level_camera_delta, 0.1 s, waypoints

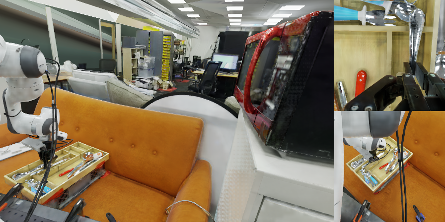R -649 670 769, -11 97 -20, -92 -2 40, 12. Camera 838, 2 35 94, 100 -6 0

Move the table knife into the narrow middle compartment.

R499503505500500500488
